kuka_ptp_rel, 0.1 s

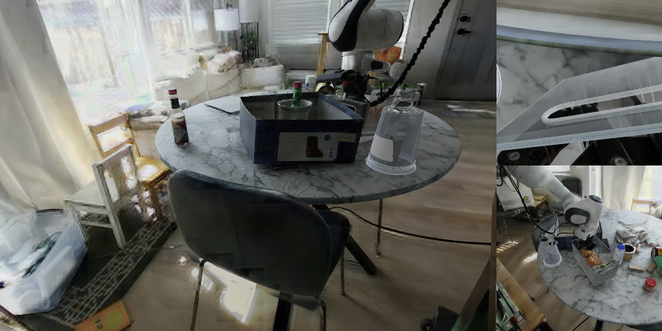R joints -5 33 -19 -112 23 131 89, 525 -199 26, -12 19 -97, 77 -60 -21, 32. Camera 258 610 336, 58 -66 -47, -77 -64 -5

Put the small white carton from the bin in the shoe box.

PTP_REL {A1 -0.11, A2 0.32, A3 0.05, A4 0.37, A5 0.00, A6 -0.15, A7 -0.11}
GRIP(29.1)
